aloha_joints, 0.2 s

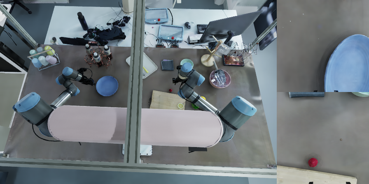R joints 52 -72 112 -99 123 48, 485 -360 179, -1 0 -100, -1 -100 0, 58. L joints -58 -102 -72 -162 -145 -68, 508 456 69, -1 -50 -87, -1 -87 50, 30. Camera -142 -28 1608, 35 2 -94, 3 -100 -1
[-1.017, -1.781, -1.252, -2.830, -2.528, -1.194, 0.34, 0.909, -1.257, 1.953, -1.725, 2.139, 0.833, 0.66]

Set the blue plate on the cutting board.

[-0.986, -1.806, -1.195, -2.878, -2.497, -1.215, 0.34, 0.909, -1.257, 1.953, -1.725, 2.139, 0.833, 0.66]
